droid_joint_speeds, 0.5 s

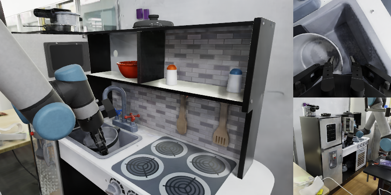R joints -194 -60 122 -170 -89 16, 582 -8 -26, 30 -6 -95, -49 -87 -10, 34. Camera 202 -496 328, 75 60 -27, 62 -78 0

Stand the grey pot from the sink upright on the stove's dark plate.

[0.00, 0.00, 0.01, -0.01, -0.01, 0.00, 1.00]
